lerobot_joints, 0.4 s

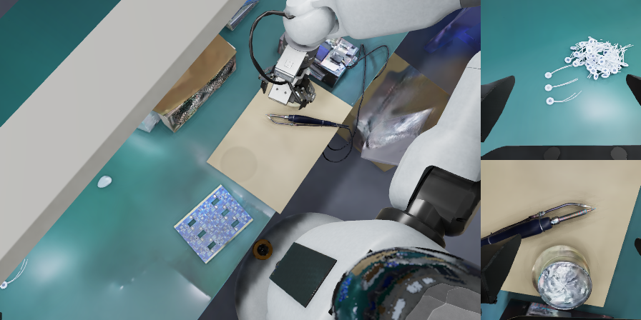R joints -87 -31 33 115 36 -7 -54, 334 -321 105, -4 17 -98, 98 19 -1, 98. L joints 94 -9 -66 -99 -67 35 23, 541 461 226, 76 -29 -58, -36 -93 -2, 98. Camera 192 42 1032, 14 -18 -97, -80 -61 0
{"right_j1.pos": -87.3, "right_j2.pos": -31.2, "right_j3.pos": 33.2, "right_j4.pos": 114.5, "right_j5.pos": 35.5, "right_j6.pos": -6.9, "right_j7.pos": -54.4, "right_grip.pos": 99, "left_j1.pos": 93.8, "left_j2.pos": -9.1, "left_j3.pos": -66.1, "left_j4.pos": -99.2, "left_j5.pos": -67.0, "left_j6.pos": 35.0, "left_j7.pos": 23.3, "left_grip.pos": 100}

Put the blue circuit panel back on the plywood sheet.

{"right_j1.pos": -107.8, "right_j2.pos": -44.7, "right_j3.pos": 55.0, "right_j4.pos": 114.8, "right_j5.pos": 35.8, "right_j6.pos": 1.3, "right_j7.pos": -53.0, "right_grip.pos": 87, "left_j1.pos": 93.8, "left_j2.pos": -9.1, "left_j3.pos": -66.1, "left_j4.pos": -99.2, "left_j5.pos": -67.0, "left_j6.pos": 35.0, "left_j7.pos": 23.3, "left_grip.pos": 100}
